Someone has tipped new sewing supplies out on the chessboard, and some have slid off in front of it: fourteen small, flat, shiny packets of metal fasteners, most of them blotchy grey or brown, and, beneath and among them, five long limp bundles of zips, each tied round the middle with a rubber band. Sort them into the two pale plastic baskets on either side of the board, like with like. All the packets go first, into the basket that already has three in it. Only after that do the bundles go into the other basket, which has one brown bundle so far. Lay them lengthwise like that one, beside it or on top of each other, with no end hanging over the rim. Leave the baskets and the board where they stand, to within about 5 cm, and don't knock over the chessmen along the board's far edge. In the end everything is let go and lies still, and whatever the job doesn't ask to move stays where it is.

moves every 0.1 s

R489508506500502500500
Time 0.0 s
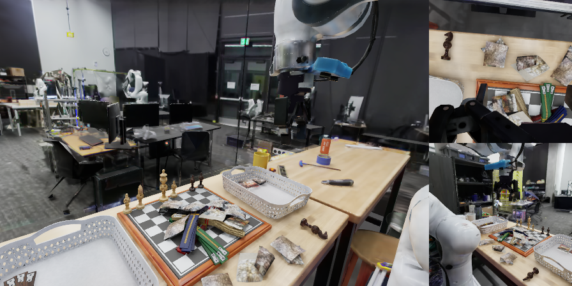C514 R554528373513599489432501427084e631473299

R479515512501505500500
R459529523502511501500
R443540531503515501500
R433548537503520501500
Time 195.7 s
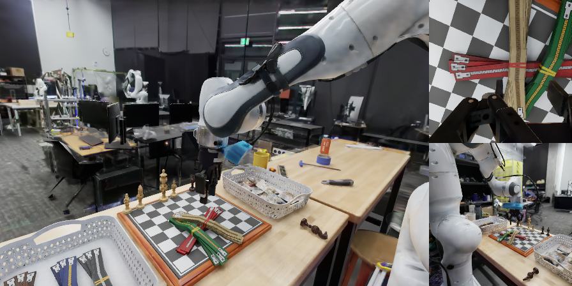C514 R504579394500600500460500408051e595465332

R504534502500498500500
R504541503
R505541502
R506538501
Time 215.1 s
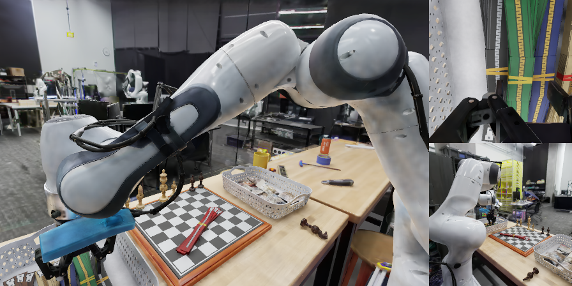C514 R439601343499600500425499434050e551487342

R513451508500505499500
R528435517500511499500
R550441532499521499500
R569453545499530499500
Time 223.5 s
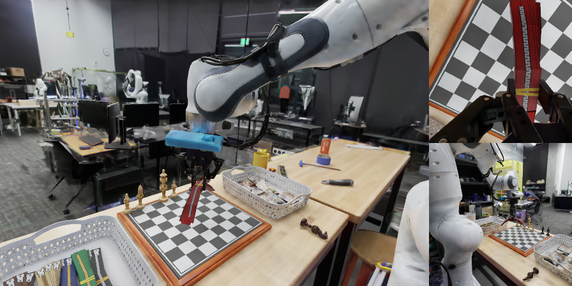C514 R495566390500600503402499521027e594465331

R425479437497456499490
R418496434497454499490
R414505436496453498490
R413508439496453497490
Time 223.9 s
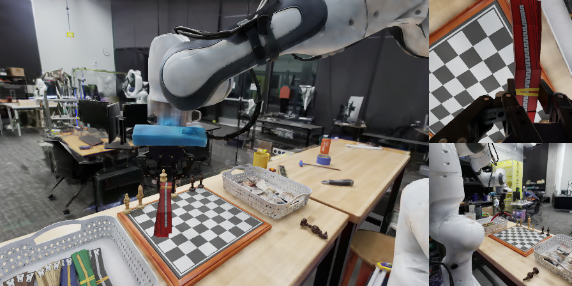C514 R475561368498600503403499477027e588467331

R412507442497456497490
R411506443498459497490
R411513443498467498490
R411520443498475498490
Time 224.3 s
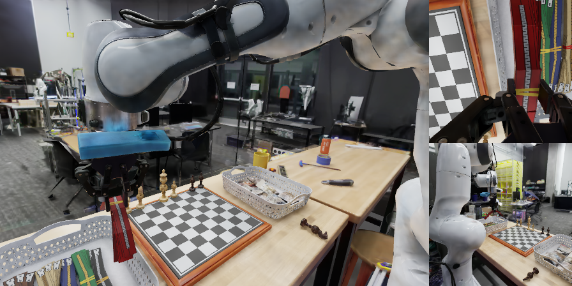C514 R453562349498600502418500443027e572472335

R426543455498484498490
R439563466498491498490
R459574482498495498490
R470575492
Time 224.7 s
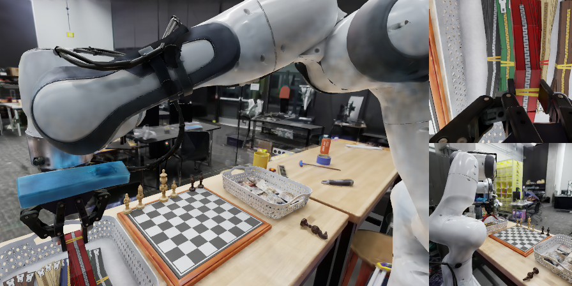C514 R440579338501600501424501434027e557482337

R478565498
R483555499
R486541499
R489532498
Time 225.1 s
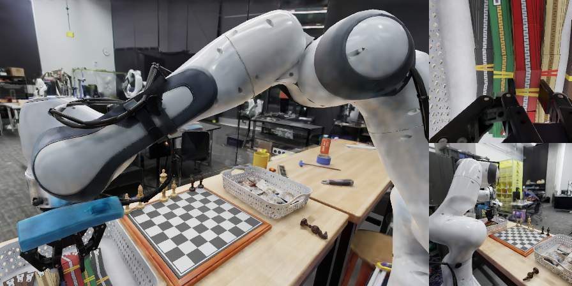C514 R437594339501600499425501434027e550488340

R490521498501500502524
R492513498501500501524
R493508498501500501524
R493506498501500501517
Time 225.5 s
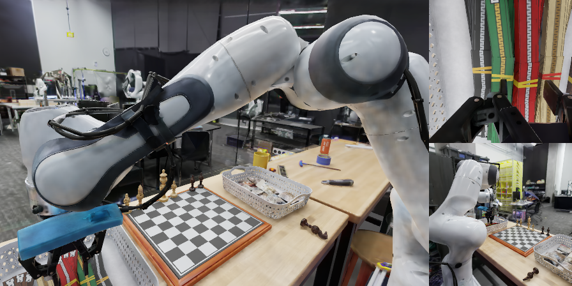C514 R437597338501600499425501434046e549489340

R493506498501500501508
R493506498
R493506498
R494505499
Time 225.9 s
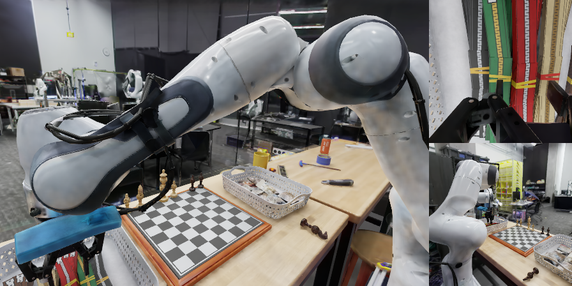C514 R436598338501600500425501434050e548489339

R495504500
R496502501
R497501501
hold
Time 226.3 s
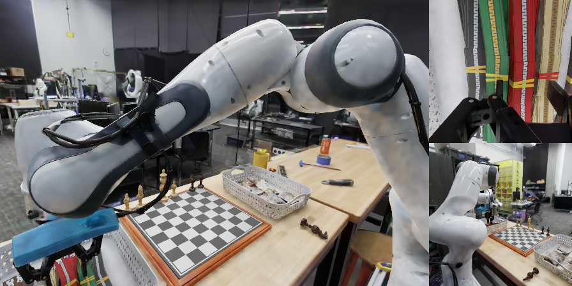C514 R435599338500600500424501434050e547490339

hold
hold
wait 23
R501482499
R501466499
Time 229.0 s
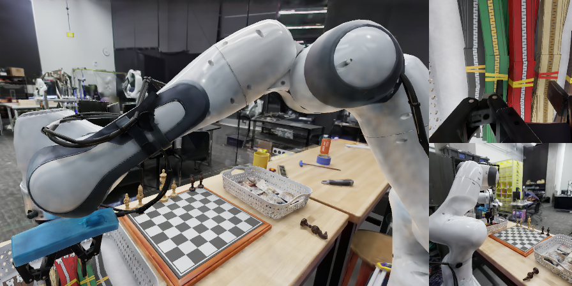C514 R435597338501600501425501434050e549489339

R502436499
R504412498
R513400495499500501533
R522399491498499501533
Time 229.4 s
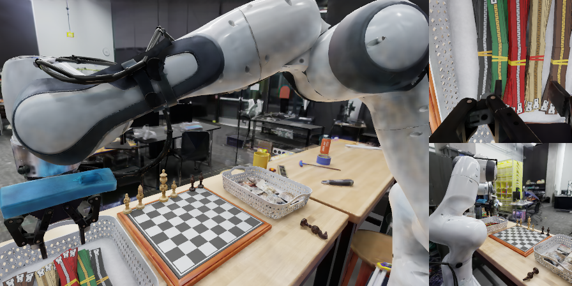C514 R436575338501600503424502435057e554484337

R531416488498499501530
R537433487497499500522
R534456489497499500514
R531472492497499500506
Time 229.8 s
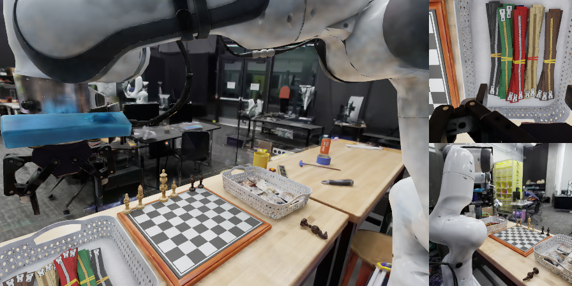C514 R445553335500600503424502435084e564476333

R522488495
R514497497
R509501498
R505502498497499500500
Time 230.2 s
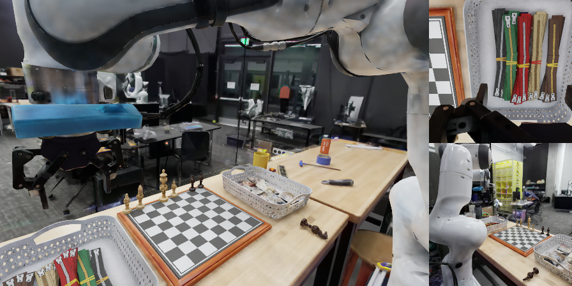C514 R448551334501600503424502435084e568474332

R504501498497499501500
R503500498497499501500
R502499499
hold
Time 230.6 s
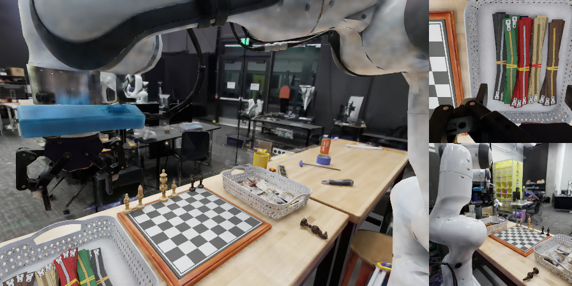C514 R449551334501600501425501434084e569473332

hold
hold
R498501500
R498501500
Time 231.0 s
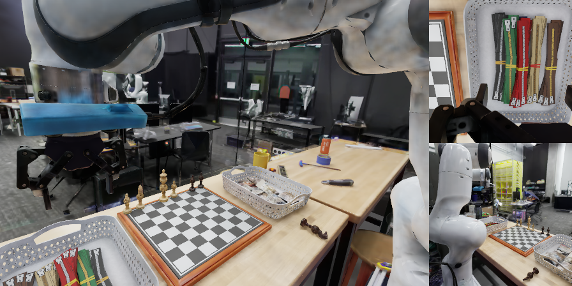C514 R449551334500600500425500434084e570473332

hold
hold
hold
hold
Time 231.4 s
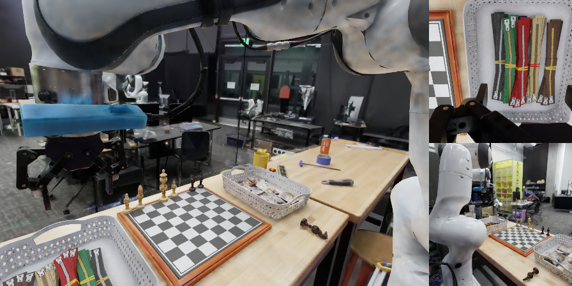C514 R449551334500600500425500434084e570473332

hold
hold
hold
hold
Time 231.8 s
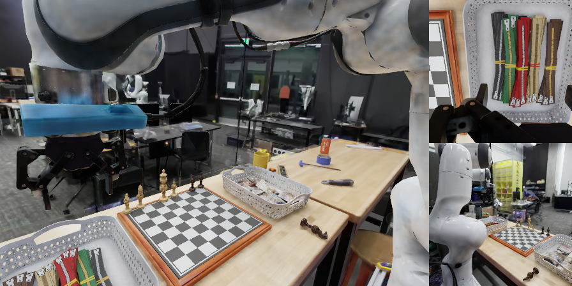C514 R449551334500600500425500434084e570473332

hold
hold
hold
hold
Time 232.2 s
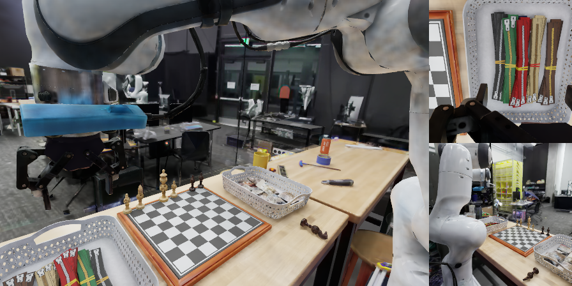C514 R449551334500600500425500434084e570473332

done
